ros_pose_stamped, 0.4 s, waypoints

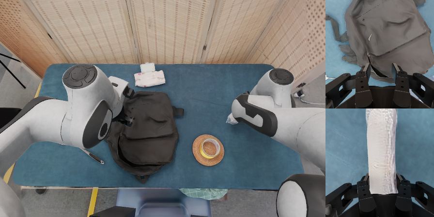R 596 -370 104, 9 -13 -99, -85 -52 -1, 45. L 427 188 265, 7 -2 -100, -30 -95 0, 40. Camera 216 2 888, 41 5 -91, 10 -99 -1
right_pose: {position: {x: 0.5957, y: -0.3696, z: 0.1041}, orientation: {x: 0.869, y: -0.489, z: 0.071, w: 0.035}}
right_gripper: {position: 0.0445}
left_pose: {position: {x: 0.4275, y: 0.1876, z: 0.2649}, orientation: {x: 0.988, y: -0.151, z: 0.034, w: 0.005}}
left_gripper: {position: 0.0398}

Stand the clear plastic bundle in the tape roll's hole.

right_pose: {position: {x: 0.5837, y: -0.3685, z: 0.1124}, orientation: {x: 0.872, y: -0.485, z: 0.059, w: 0.035}}
right_gripper: {position: 0.0046}
left_pose: {position: {x: 0.4282, y: 0.2480, z: 0.2907}, orientation: {x: 0.997, y: -0.083, z: 0.000, w: -0.002}}
left_gripper: {position: 0.0397}
